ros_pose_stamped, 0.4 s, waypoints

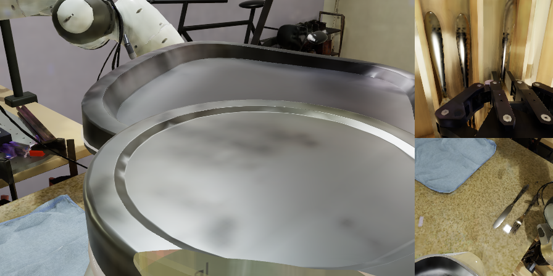R 626 472 -123, 29 0 -96, 96 -2 29, 17. Camera 1087 -305 530, -62 66 -42, 73 68 0
pose: {position: {x: 0.6258, y: 0.4721, z: -0.1230}, orientation: {x: 0.708, y: 0.691, z: 0.103, w: 0.104}}
gripper: {position: 0.0170}

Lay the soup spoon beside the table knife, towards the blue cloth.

pose: {position: {x: 0.6257, y: 0.4689, z: -0.1240}, orientation: {x: 0.709, y: 0.690, z: 0.101, w: 0.104}}
gripper: {position: 0.0000}
